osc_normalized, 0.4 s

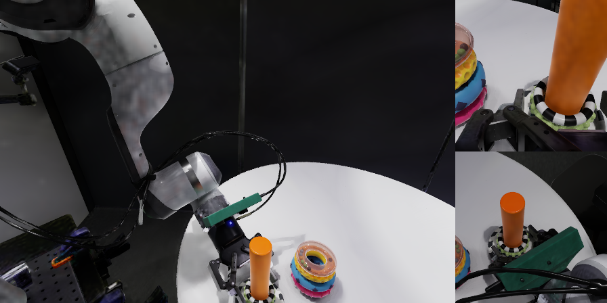R 430 -327 48, -13 -90 -42, -99 15 0, 82. Camera 196 -486 533, 60 65 -47, 73 -69 -1

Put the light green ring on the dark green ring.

[0.006, 0.037, 0.019, 0.000, 0.000, 0.000, -1.00]
